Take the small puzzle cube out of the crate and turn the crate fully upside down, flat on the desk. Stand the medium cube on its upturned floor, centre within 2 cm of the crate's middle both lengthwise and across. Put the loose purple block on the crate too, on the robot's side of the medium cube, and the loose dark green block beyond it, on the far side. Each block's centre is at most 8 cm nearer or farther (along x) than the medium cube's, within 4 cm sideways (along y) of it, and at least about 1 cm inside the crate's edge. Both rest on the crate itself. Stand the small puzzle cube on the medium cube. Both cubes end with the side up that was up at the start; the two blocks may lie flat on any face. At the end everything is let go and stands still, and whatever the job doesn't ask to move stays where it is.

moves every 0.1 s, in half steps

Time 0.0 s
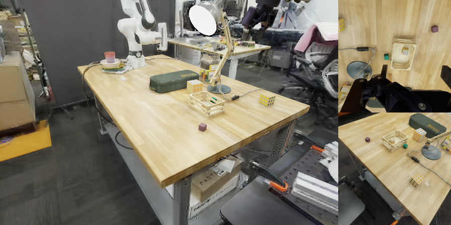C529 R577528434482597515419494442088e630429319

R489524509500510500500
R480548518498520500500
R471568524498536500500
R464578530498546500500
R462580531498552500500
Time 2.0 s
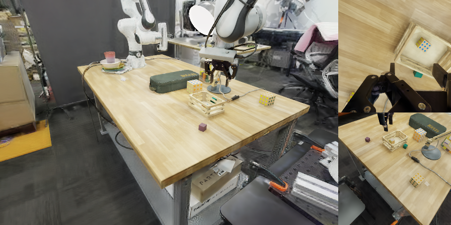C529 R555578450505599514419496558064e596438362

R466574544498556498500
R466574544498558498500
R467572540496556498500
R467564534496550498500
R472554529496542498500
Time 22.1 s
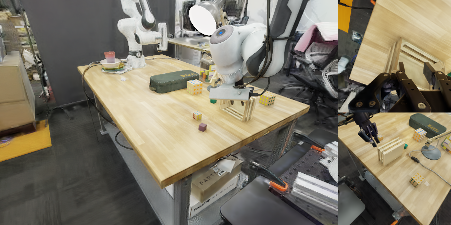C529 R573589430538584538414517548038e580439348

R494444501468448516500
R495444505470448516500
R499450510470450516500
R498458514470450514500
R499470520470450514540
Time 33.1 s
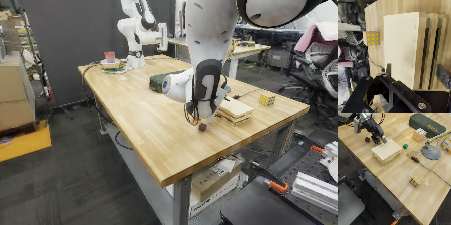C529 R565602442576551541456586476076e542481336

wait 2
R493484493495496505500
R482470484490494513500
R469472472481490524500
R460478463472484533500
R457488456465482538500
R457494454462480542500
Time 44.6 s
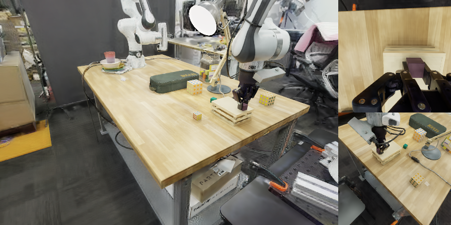C529 R581597432500600499412500452029e597440366

R492480515502498502531
R486464530504496502523
R477464554507494505513
R473472569509492505500
R472488577509492507500
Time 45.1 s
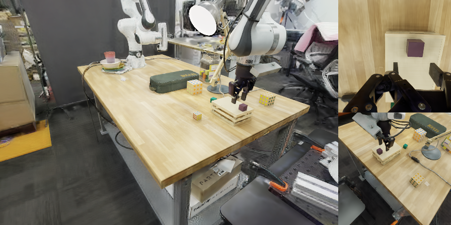C529 R577592440497600503414499449056e597440366

R470502579509492507500
R469518583509490505500
R467528584509490505500
R464534588509490505500
R464536592511490505500
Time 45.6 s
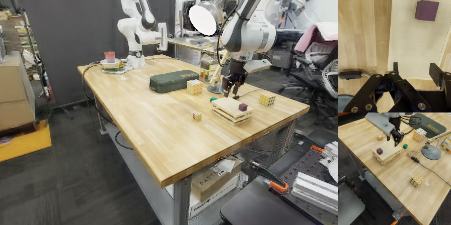C529 R572591454491599508417497444056e597443372

R465536596513492506500
R465536596513492506500
R463538596513492506500
R464538594515490506500
R473534571511494505500
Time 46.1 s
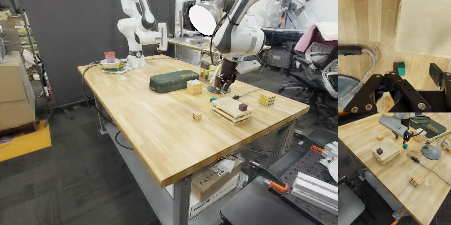C529 R566594469487598514420498439056e596450380

R474538563511494505500
R476538557510494503500
R477538555510494503500
R482534544508496503500
R485536536508498503500
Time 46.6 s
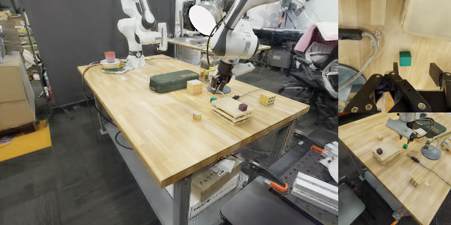C529 R562598477483597517423498437056e596456386

R488538529508498503500
R489538525508498501500
R491538521506498501500
R492536519506498501500
R492536519506500501500
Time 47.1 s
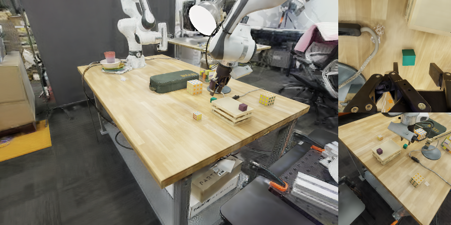C529 R561601480482597518423498436056e596460389

R492534519506500501500
R492532515506500501500
R492526513
R495522509
R495518507
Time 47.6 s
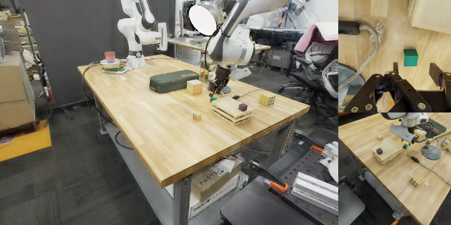C529 R561604481482597519424498436056e596462391

R497516508
R497514506
R498514504
R498512502
R498506502
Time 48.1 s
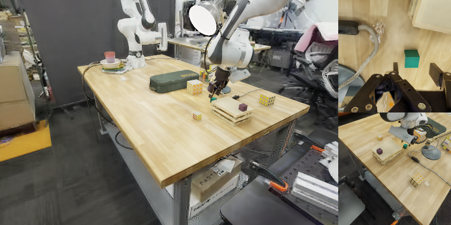C529 R560606482482596520424499436056e595463392

hold
hold
R500496500
hold
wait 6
R500518500500496500500
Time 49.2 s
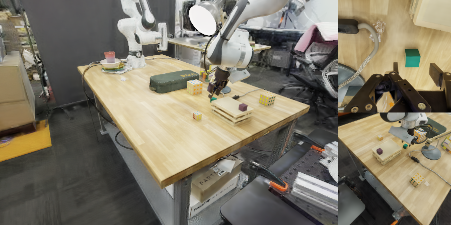C529 R560606482482596521424499435056e595464392

R498536504500492500500
R498544502500492500500
R499546504
R499536508
R497524510
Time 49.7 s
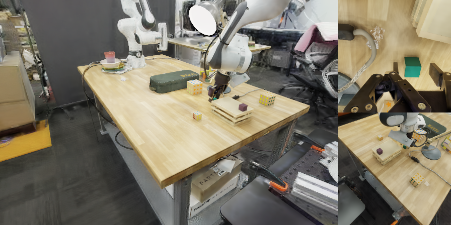C529 R560611481481596519426499433056e595467394

R497514510
R497508510
R497506510502500500460
R499506508500500500460
R499506504500500500460
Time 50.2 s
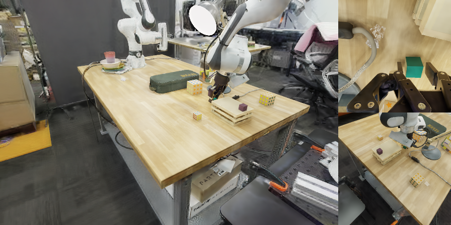C529 R560612482481596520426499433039e596468395

R500506502500500500460
R500504500500500500467
R500502500500500500475
R500502498500500500475
R500502498500500500475
hold
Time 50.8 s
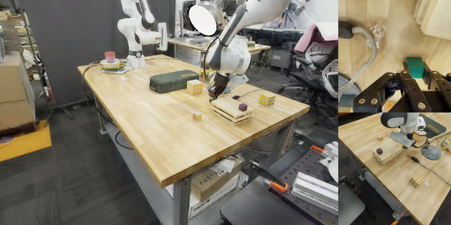C529 R560612483481596520426499433025e596468395

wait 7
R504470486500504500490
R507440475500506500490
R512404455500512500490
R516372438498518500490
R520362420498520500490
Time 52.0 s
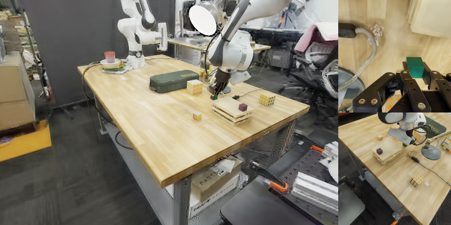C529 R560605480481596522423499436025e596462391

R524366404498520498490
R530390395496520498490
R532410389496520499490
R532444391496520499490
R531470399498518500490
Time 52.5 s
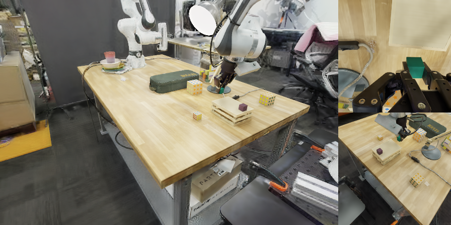C529 R564591466484596523417500444025e597448378

R526482423500516500490
R522498440500514500490
R516504456500512502490
R511506465500510502490
R506506472500508502490
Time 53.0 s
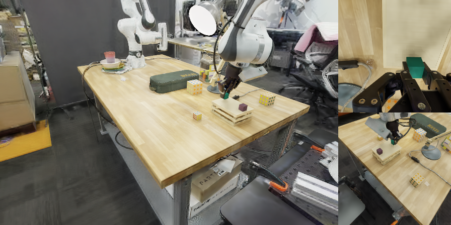C529 R567594456486596523415500448025e597446375

R505506478500508502490
R503504490500508502490
R502502502500506502490
R499502510502506502490
R496500516502506502490
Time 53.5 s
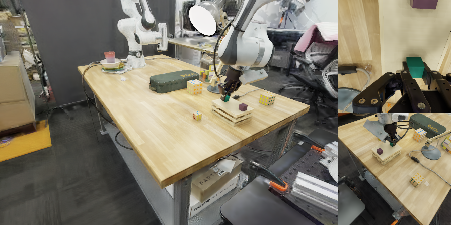C529 R567597455487596523414500449025e596447376

R494500517501506504490
R494498515499506504490
R495494511499506504490
R497494510
R497494508
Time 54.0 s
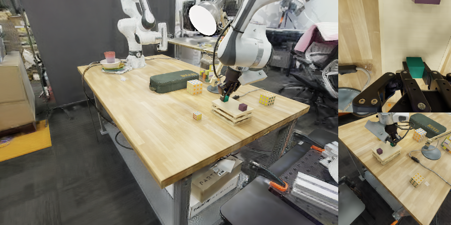C529 R567597456486596524414500449025e596448377

R497494506
R497494506
R498494502
R498496500
hold
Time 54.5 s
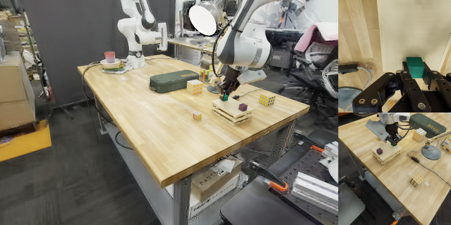C529 R566597457486596524413499451025e596448377

hold
hold
hold
hold
hold
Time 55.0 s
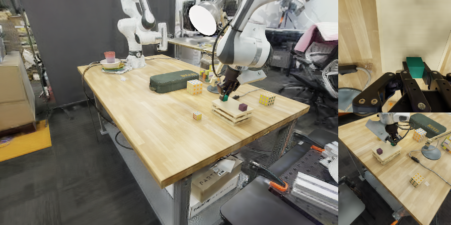C529 R566597457485596524413499451025e596448377

hold
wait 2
R502496500500498498531
R502496500500498498531
R508460501498498498531
R514426504497500496523
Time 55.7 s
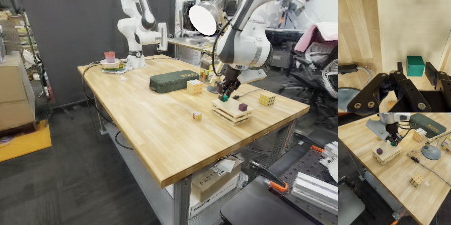C529 R567595457486596523413499451047e597447376

R535410511495500495513
R555408513493502495500
R575438516491504495500
R589470517491504493500
R590502520491504493500
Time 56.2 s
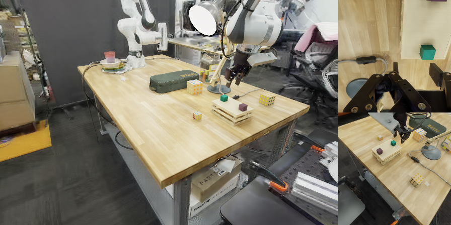C529 R577582461488598518413498451056e601440368

R590522524491502493500
R589532528491500493500
R590538534491498491500
R592542538491498491500
R592544540491498491500
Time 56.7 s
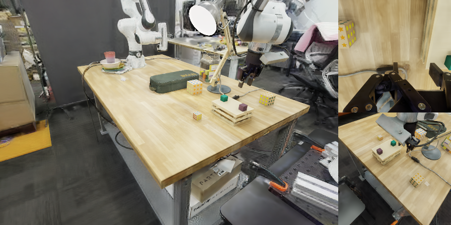C529 R593584464490599512412497452056e604441372

R592546540491500491531
R592546540491500491530
R592544540491500491528
R592544540491498491518
R594544540491498491509
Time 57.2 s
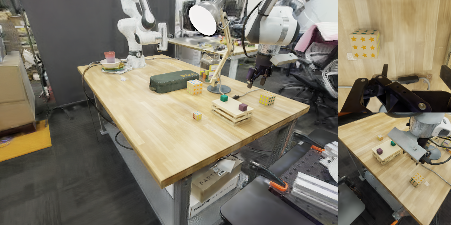C529 R609589469493600507412497453086e607446378

R594546540491498491500
R569540531493498491500
R563540528493498491500
R557538525493498491500
R555538525495498493500
